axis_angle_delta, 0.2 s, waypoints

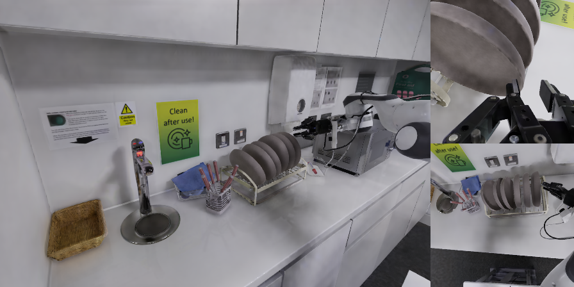R 717 -346 257, 67 70 -25, 0 34 94, 32. Camera 142 627 555, 75 -58 -33, -61 -79 0

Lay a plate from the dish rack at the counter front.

position: 1.7 -0.9 -0.3; rotation: 0.88 0.11 -0.46 2.1; gripper: 3.2
